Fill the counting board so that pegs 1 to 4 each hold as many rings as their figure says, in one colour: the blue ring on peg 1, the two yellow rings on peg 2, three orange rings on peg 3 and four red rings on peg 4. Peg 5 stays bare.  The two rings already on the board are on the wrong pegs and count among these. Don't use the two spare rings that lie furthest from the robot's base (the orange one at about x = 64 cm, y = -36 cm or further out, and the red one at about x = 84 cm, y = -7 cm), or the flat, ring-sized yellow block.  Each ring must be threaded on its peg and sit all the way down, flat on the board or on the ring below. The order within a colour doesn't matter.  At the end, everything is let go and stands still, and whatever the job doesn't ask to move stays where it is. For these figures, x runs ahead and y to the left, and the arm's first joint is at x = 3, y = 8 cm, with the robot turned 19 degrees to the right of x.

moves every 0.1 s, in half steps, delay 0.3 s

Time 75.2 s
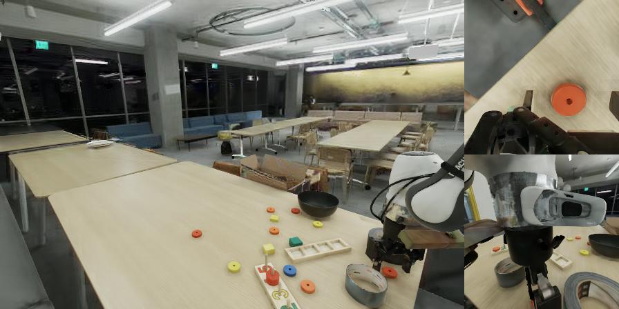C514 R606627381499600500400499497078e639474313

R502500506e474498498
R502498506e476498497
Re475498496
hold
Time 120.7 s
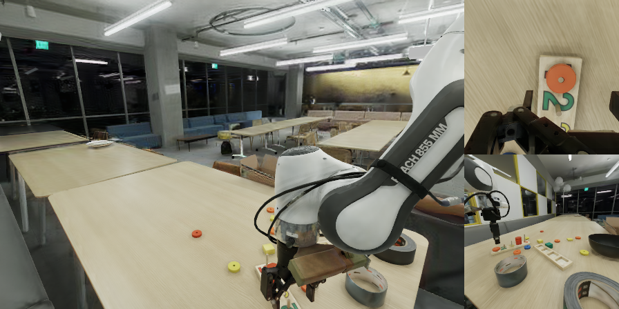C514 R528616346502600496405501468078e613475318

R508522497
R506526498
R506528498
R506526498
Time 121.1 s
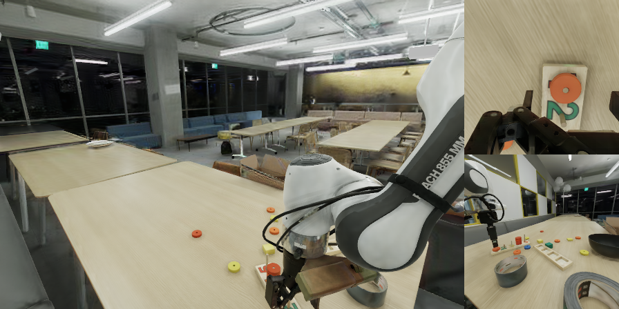C514 R530619344500600500405500470078e614475318

R506520500500506500500
R506514500500506500500
R506510500500506500500
R506506500502506499500
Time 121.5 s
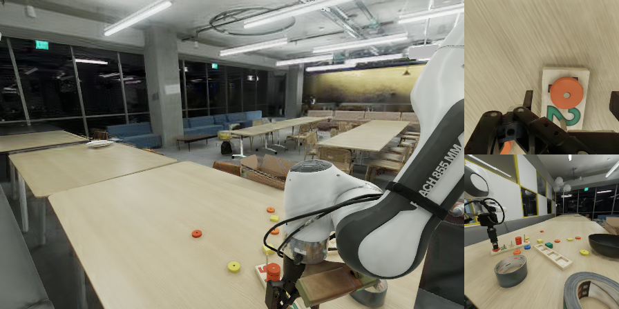C514 R530621344500600500405500470078e611476319

R507506502502506499500
R506504500
R506504500
R504502501
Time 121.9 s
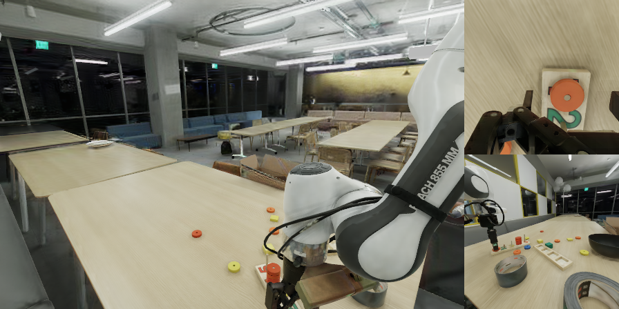C514 R530623344500600500404500471078e610476319

hold
hold
hold
hold
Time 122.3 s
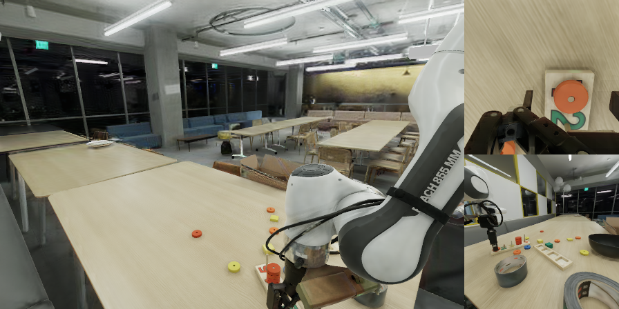C514 R531623344500600500404500472078e610476319

hold
hold
hold
hold
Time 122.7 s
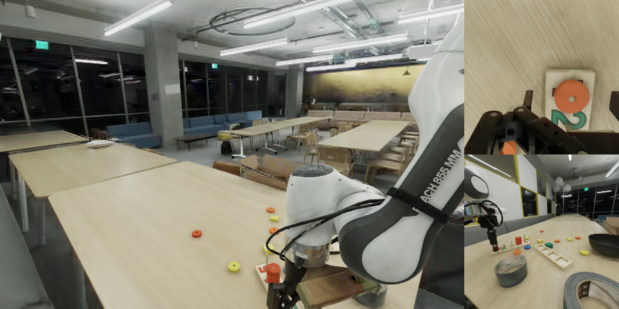C514 R531623344500600500404500472078e610476319

hold
R498500501500500500460
R498500501500500500460
R498500501500500500460
R498500501500500500460
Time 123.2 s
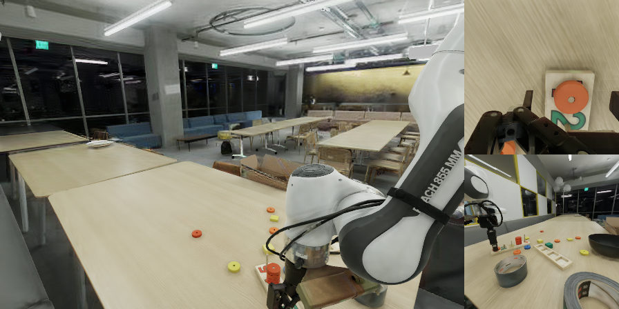C514 R531623344500600500404500472076e610476319

R498500501500500500460
R498500501500500500460
R500500500500500500463
R500500500500500500465
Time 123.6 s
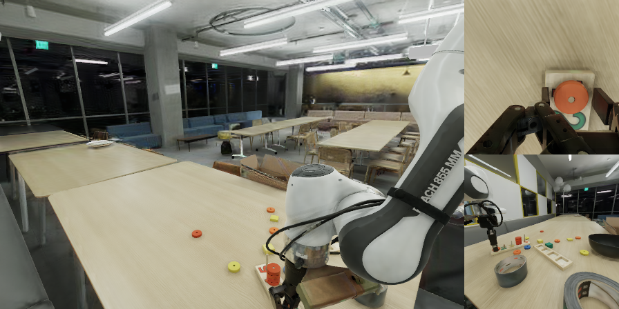C514 R531623344500600500404500472042e610476319

R500500500500500500465
R500500500500500500465
hold
hold
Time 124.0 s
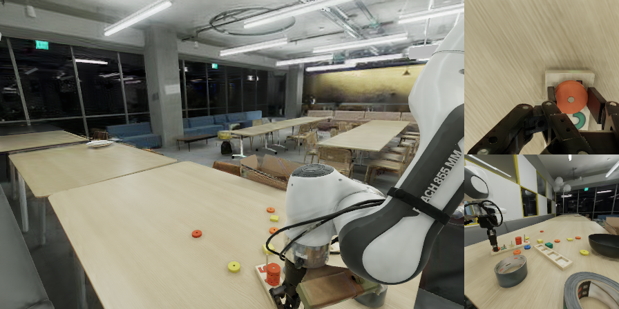C514 R531623344500600500404500472035e611476319

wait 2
R502488499
R506476498
R506460498
R508446497
R511440496
R513438494
R504446520
R496452546494500496490
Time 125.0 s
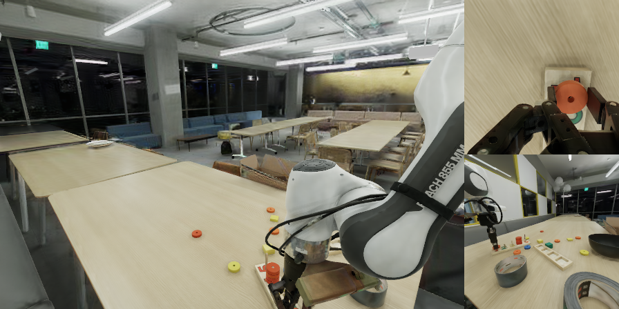C514 R530620345499600501404499472035e613475318

R488460565494500496490
R483474575494498496490
R483486571494496496490
R485498562494496494490
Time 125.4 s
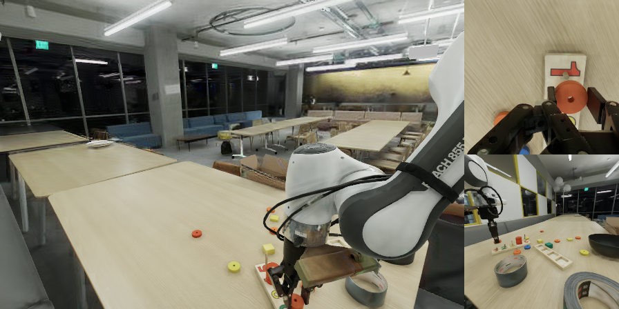C514 R529613348498600503404499473035e618474316

R487504551494496494490
R489506542494494494490
R492504532494494494490
R497502522494494494490
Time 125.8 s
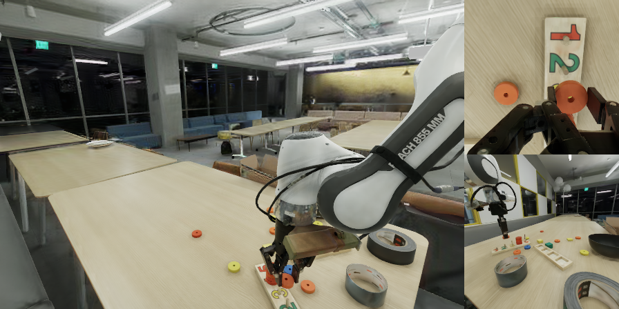C514 R527610359497600503403498475035e616475319

R500506513494494494490
R502512506494494494490
R503516503494496494490
R503520503494496496490
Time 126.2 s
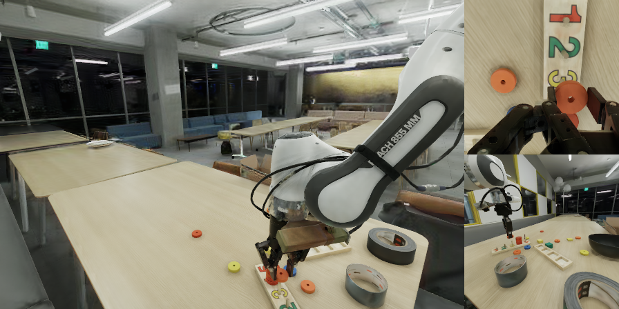C514 R525611363498600503403498474035e613476321

R501520504494496496490
R499514504495496497490
R497508505496496499490
R498504507
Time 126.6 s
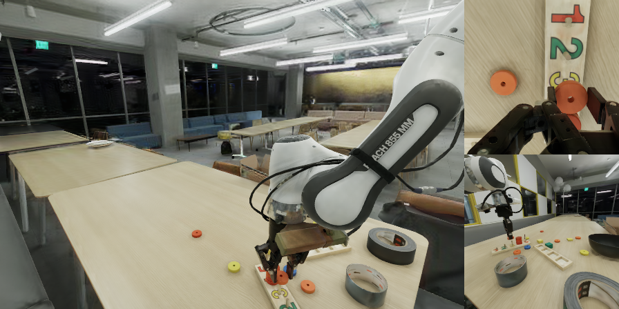C514 R525613363499600502403500474035e611476322

R496502508
R496500508
R496500506
R497502503
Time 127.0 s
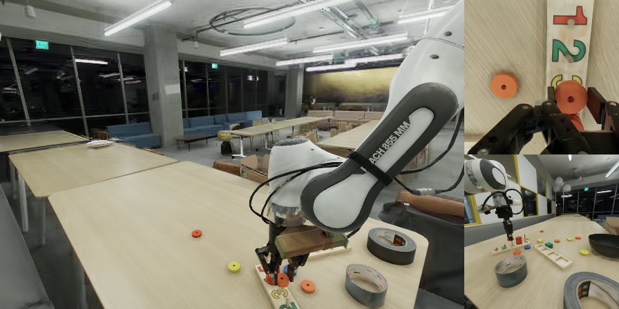C514 R526614363500600501403500474035e610476322

hold
R497502497
R498500494
R498498494
